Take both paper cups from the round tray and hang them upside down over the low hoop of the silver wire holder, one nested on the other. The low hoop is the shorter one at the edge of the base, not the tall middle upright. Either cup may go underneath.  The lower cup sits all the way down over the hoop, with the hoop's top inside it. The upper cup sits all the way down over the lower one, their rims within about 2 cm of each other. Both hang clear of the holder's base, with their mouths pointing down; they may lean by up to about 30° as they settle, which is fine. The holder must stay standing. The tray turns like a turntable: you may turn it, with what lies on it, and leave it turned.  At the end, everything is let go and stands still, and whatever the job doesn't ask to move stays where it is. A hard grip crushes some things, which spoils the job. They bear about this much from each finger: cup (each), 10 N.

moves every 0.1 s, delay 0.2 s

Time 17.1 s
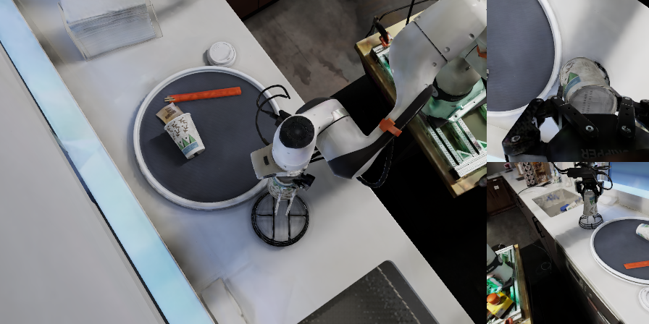C572 R526834346500600500585500448068e622729405

R503484506500500500508
R505466519
R507451532
R503452542501496501500
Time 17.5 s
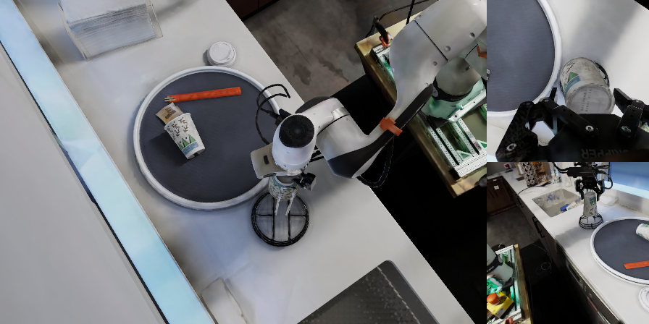C572 R526832347500600500586500448085e623728406

R498461548502493501500
R496474547503491501500
R485492542505487501500
R476504538507484501500
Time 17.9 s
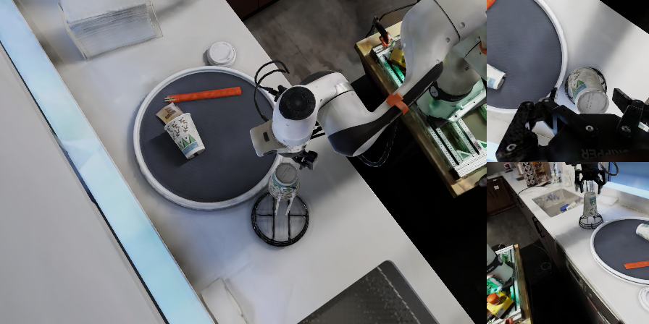C572 R526819357501600500587499451085e628725411

R474509531508484501500
R466513523508483501500
R458516517509482502500
R457516513508483502500
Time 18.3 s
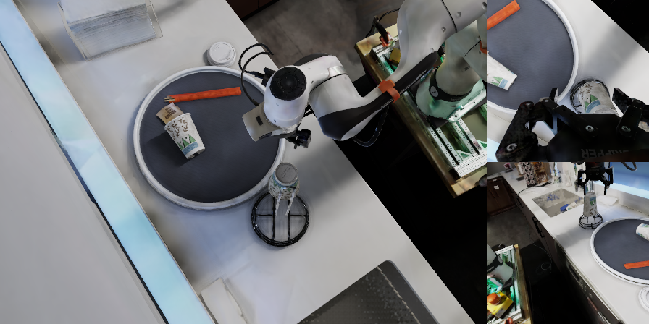C572 R521819368501600503593500464085e627725413

R453518510509483502500
R449520509509482502500
R452518507508483502500
R449519507508483502500
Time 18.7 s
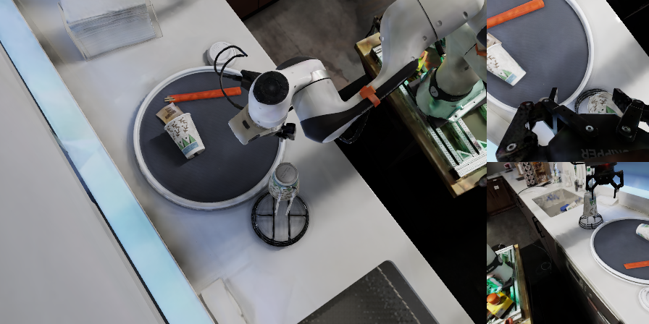C572 R511823372500600509598502481085e620729410

R447519507508482502500
R450517507508483502500
R449518506508483502500
R448519506508482503500
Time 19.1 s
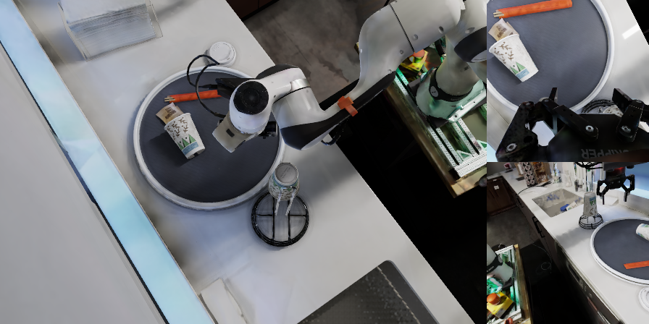C572 R500828375498599514600503499085e611734406

R451517505508483503500
R449518506508482503500
R447519505508481503500
R450518505507483503500
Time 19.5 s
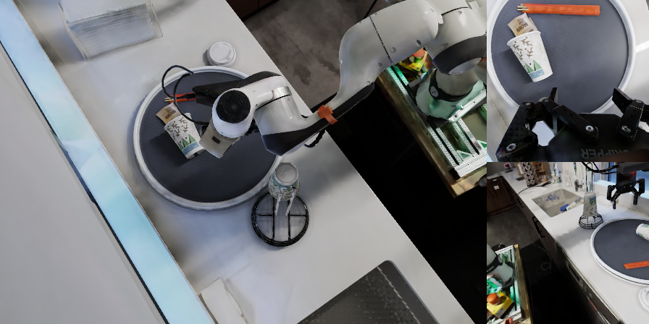C572 R488834377495598520599502516085e603741403

R448521505507483503500
R449523505506482503500
R451523504506483503500
R456523503505486503500
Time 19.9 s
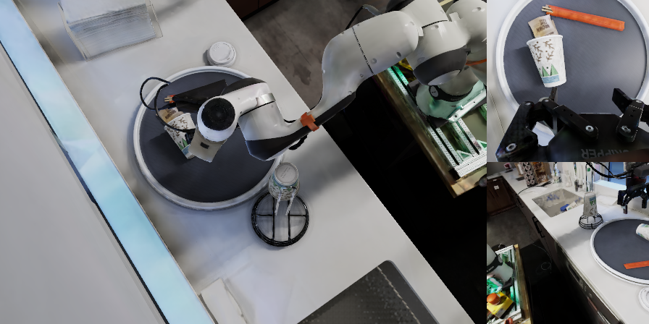C572 R477839380491597525594500533085e595750401

R462521502504489504500
R468518500503492504500
R473515499502494504500
R476511499501495504500
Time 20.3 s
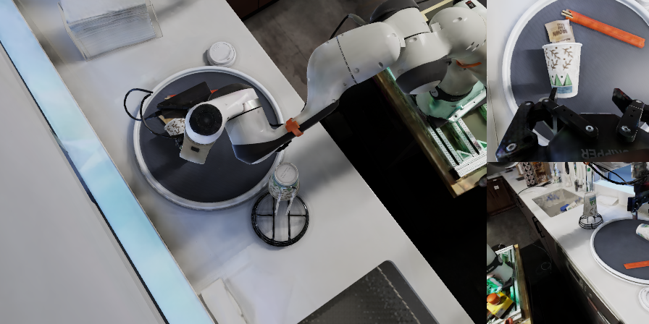C572 R468845383488595527590498545085e589758400

R478509498501495504500
R480508499501496504500
R481508498501496503500
R482509498501496503500
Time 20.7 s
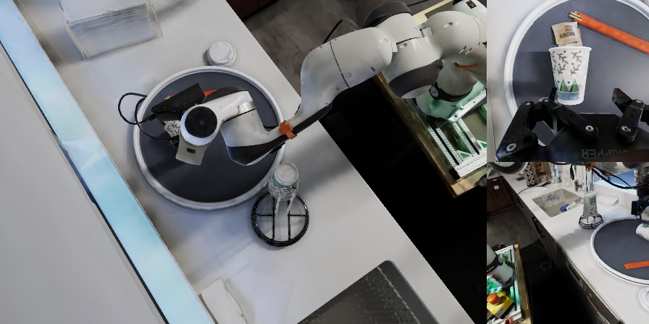C572 R465849384487595528588498548085e586762400

R483508498501497503500
R485507498501497503500
R487504497501498503500
R489502497501498503500
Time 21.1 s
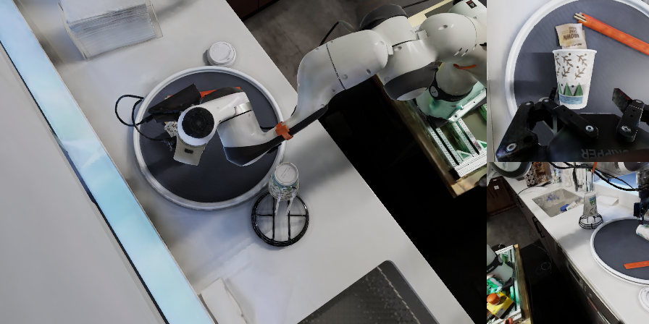C572 R462851385486595528587498550085e585765400

R490501497500499503500
R492501497500499503500
R492501497500499503500
R493502497500499503500
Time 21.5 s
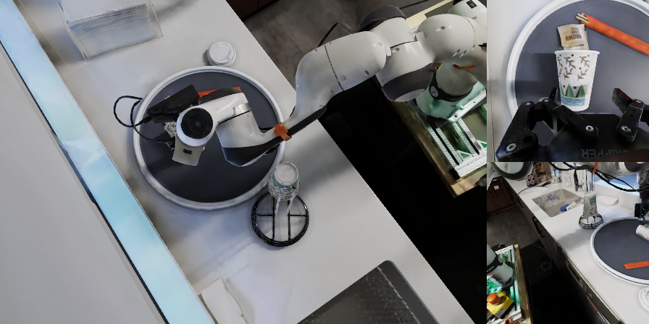C572 R461851384486595528586498550085e584766400

R494502498
R496502499
R498501499
hold
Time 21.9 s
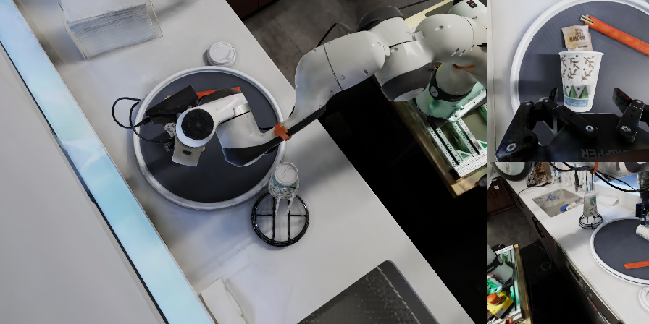C572 R460851384484595528585499552085e584767400

hold
hold
hold
hold
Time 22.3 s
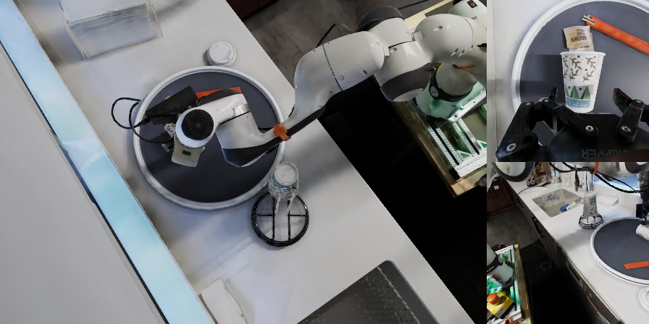C572 R459852384483594528586500552085e584767401

hold
R500510502501500500480
R499519503501500500480
R499521503500500500481
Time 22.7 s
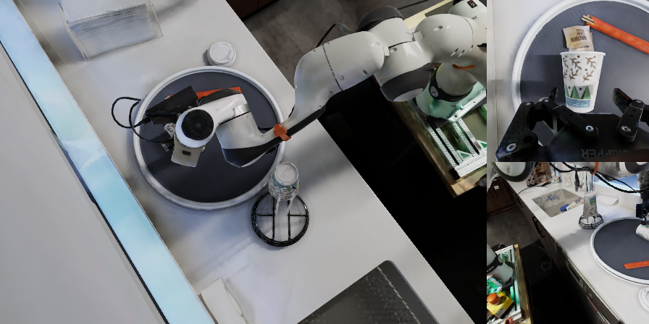C572 R459852384483594528586500551084e584767400

R499523503500500500491
R500520503
R500514502
R501512501
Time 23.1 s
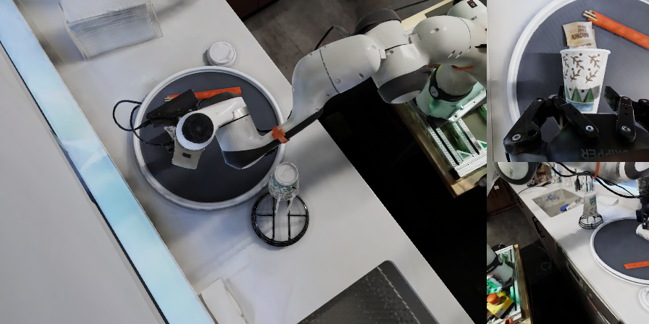C572 R459857384483594528586500551064e583770400

R501510501
R502510501
R502508501
R502508501
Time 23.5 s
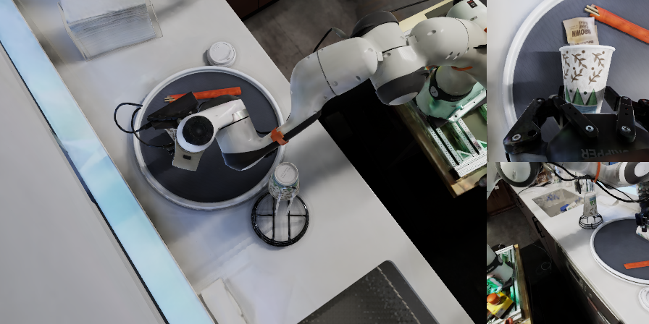C572 R459861384483594528586500551064e582771400

R502509501
R502510501
R503509501
R503509501
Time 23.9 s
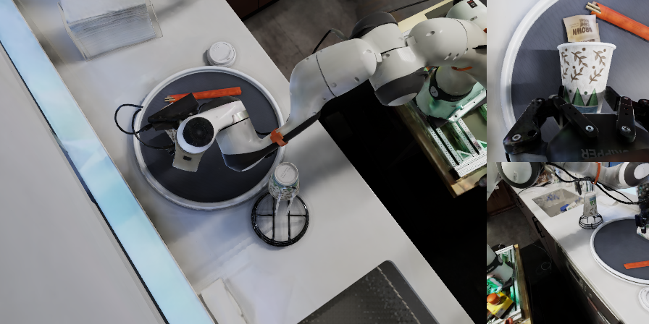C572 R458863384483594528586501551064e582772400

R503509501
R503509501
R503509501
R503508501
R503508501
R503508501
R503508501
R504508501
R504508501
R504508501
R504508501
R504508501
R504496501
R504484501
R507463500496501498500
R511442498492502496500
R517431496484504494500
R525429494477505491500
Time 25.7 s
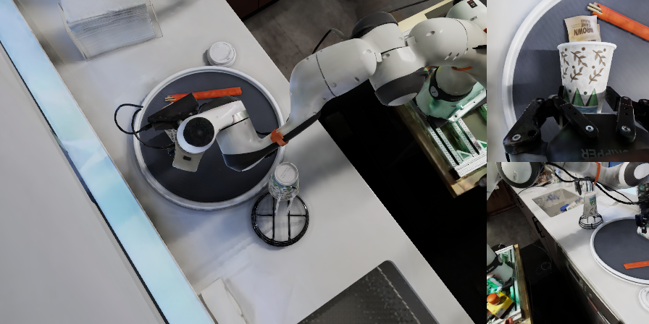C572 R458861384482594528586502551065e582771401

R531434493474504490500
R537442493473503489500
R543450491472503489500
R547453488472502489500
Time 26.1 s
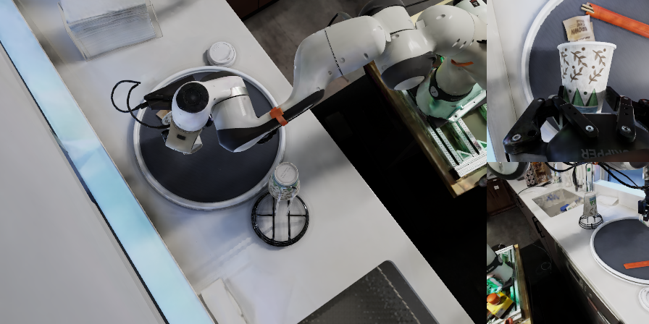C572 R460844382487599509590508543065e585762407

R550454487472502489500
R552454487472501490500
R552453487472501490500
R553452487473501491500
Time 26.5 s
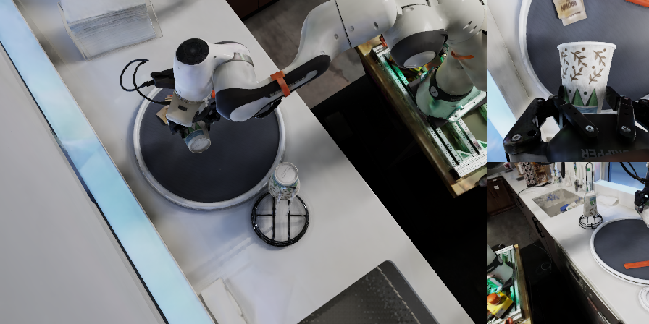C572 R468833379494598482593512533065e589752415

R552452487473501491500
R552452487472501492500
R551451487472501493500
R551451488472502494500
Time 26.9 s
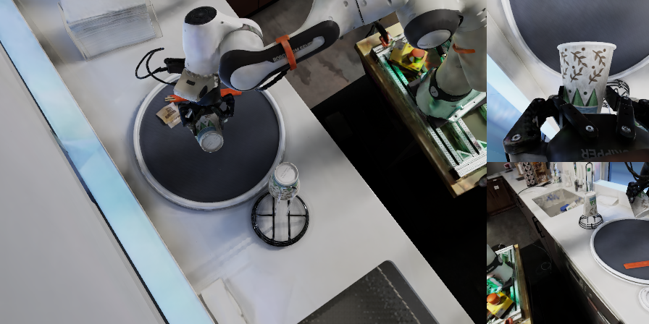C572 R478823375500590456596512524065e596744421

R550451488472502494500
R550450488472502494500
R550450488472502495500
R549450488472502496500
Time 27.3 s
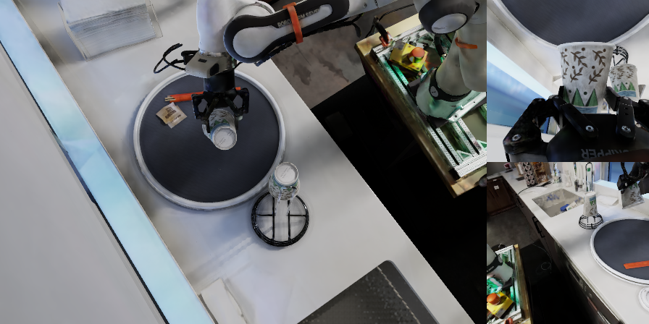C572 R487812371503574433598509515065e603737426

R549451486472503497500
R550451485471503497500
R551456482471504497500
R552460480471504498500
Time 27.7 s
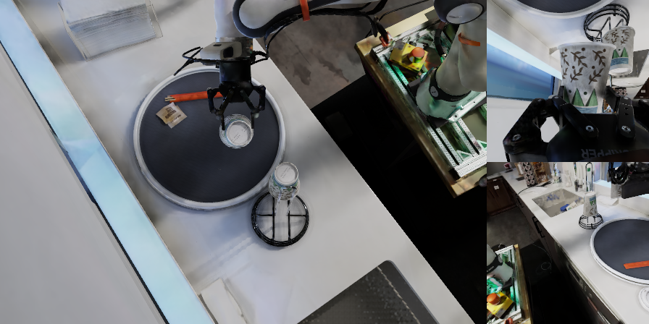C572 R497802368503553415600504506065e611732428

R552472475475504499500
R551480472478503500500
R546485474483503501500
R540489477488502503500
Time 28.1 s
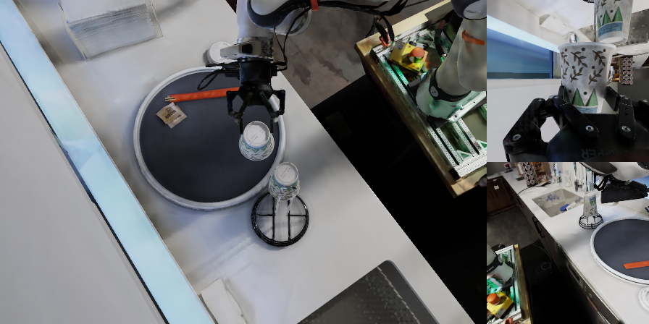C572 R509796361501530404600498500065e618728428

R532490481492501505500
R526489484495500506500
R520488486496500507500
R515487487497501507500
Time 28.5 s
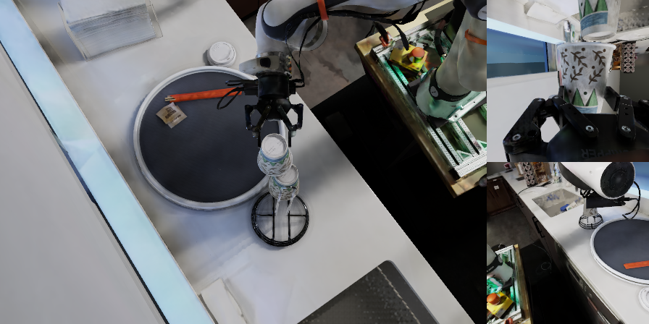C572 R519799354500520402600494499065e623726426

R512487489497501507500
R510487491497501507500
R509487492497501507500
R508487492497502507500
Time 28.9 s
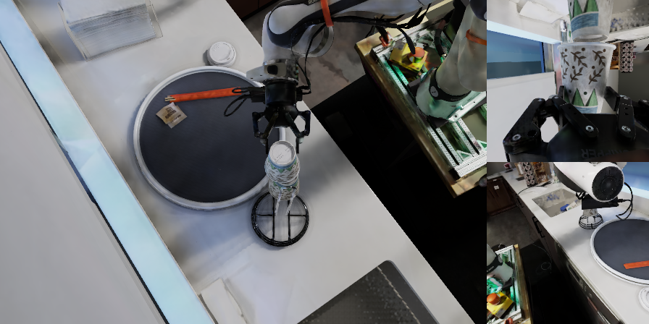C572 R523801350501519402600494500065e625725425

R507487492498502507500
R507485493498501507500
R505483494498501507500
R503482496497501507500
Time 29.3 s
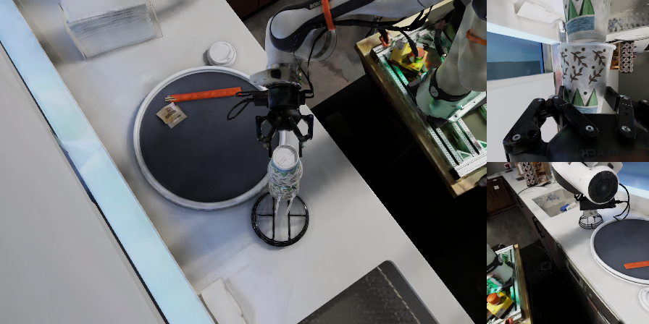C572 R525802348501519402600494500065e625725425

R502482497497501507500
R502482498497501507500
R502482498497501507500
R503484498498501506500
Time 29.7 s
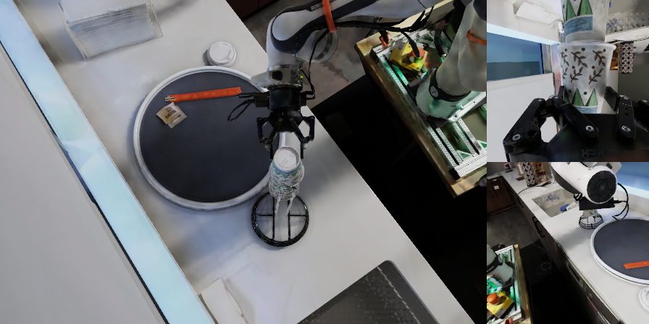C572 R525802348501519402600494500065e626725424

R503488499499501504500
R503493500
R502498501
hold
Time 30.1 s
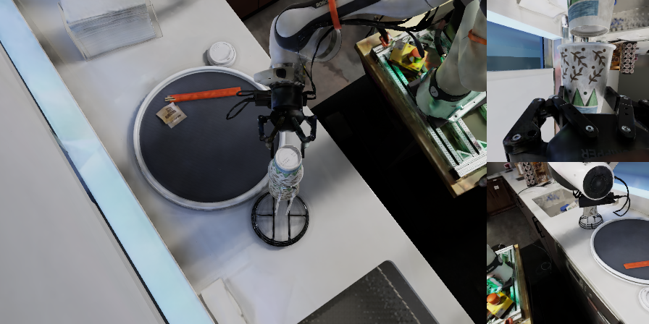C572 R525798347499518402600500499065e628724424

R498503501
R498502500
R497501500
R498501499
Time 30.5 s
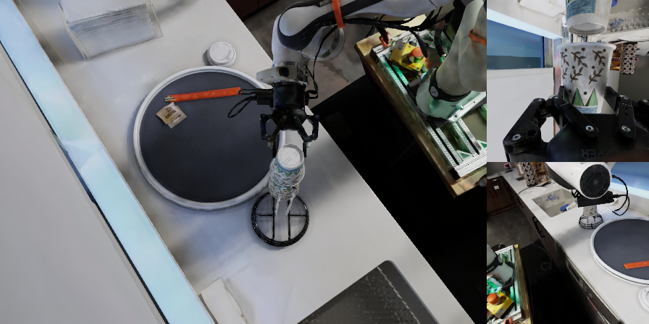C572 R526798347498518402600500498065e630723423

R498501499
R498501499
R498501499
R497500499
R497500499
R497499499
R498498499
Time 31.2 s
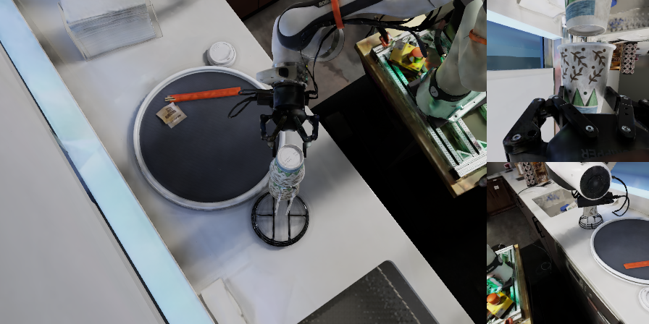C572 R526798347498518402600500498065e630723423

R498498500
hold
hold
hold
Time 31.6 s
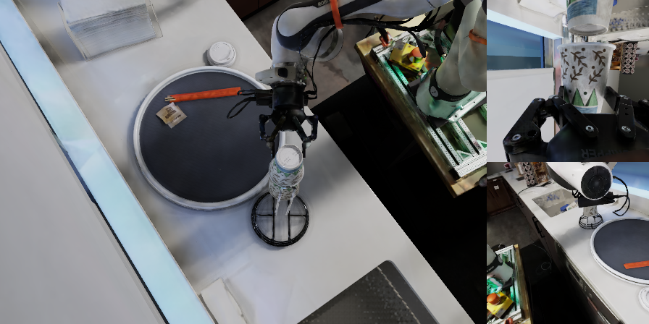C572 R526798347498517402600500498065e629724424

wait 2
R502512499
R504524499
R504538499
R503549499
R502551500
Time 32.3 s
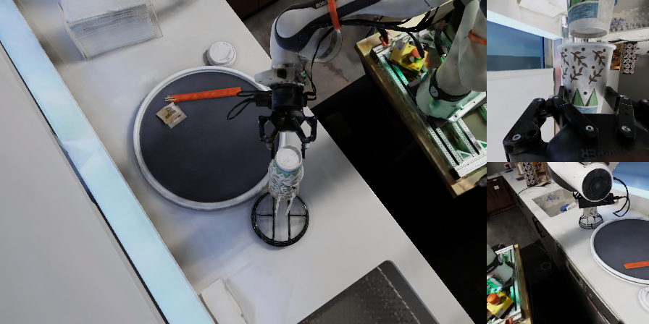C572 R526800347499517401600500499065e627724424

R501548500
R501541500
R501534500
R500527500
